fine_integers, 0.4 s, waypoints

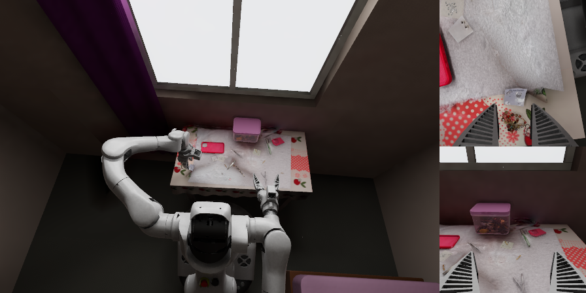R 333 -267 169, 92 -2 -39, -2 -100 1, 119. L 437 183 51, 0 0 -100, -97 24 0, 52. Camera -126 -44 1389, 46 3 -89, 4 -100 -1
33252,-26672,16911,26046,-195,17261,11886,43684,18252,5072,-19342,24734,17,5187

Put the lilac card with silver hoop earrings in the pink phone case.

33252,-26672,16911,26046,-195,17261,11866,43423,17681,1464,-18014,25721,14,5340
